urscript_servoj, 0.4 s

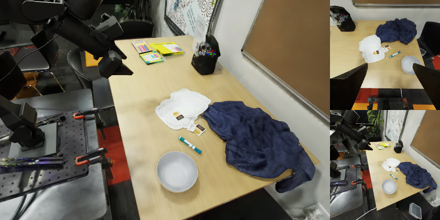R joints 0 70 73 -45 1 1, 349 -2 448, 73 -2 -68, -2 -100 0, 86. Camera 266 -473 743, 31 62 -72, 93 -37 8
servoj([-0.0002, 1.2257, 1.2659, -0.7866, 0.0151, 0.0176])
rq_move(1)

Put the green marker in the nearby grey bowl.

servoj([-0.0033, 1.2948, 1.3046, -0.7780, 0.0272, 0.0629])
